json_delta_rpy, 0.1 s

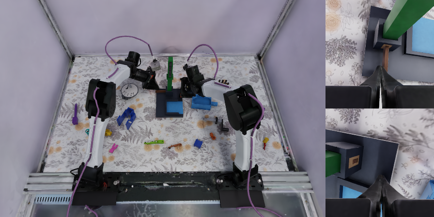R 443 -77 34, 53 35 -77, 17 -94 -31, 0. L 474 45 59, -1 -88 -48, -98 -9 20, 0. Camera -192 20 958, 51 0 -86, -1 -100 0

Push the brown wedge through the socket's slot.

{"left": {"position": {"x": -1.9, "y": 4.3, "z": -2.5}, "rotation": {"roll": -0.1, "pitch": -2.6, "yaw": -0.2}}}
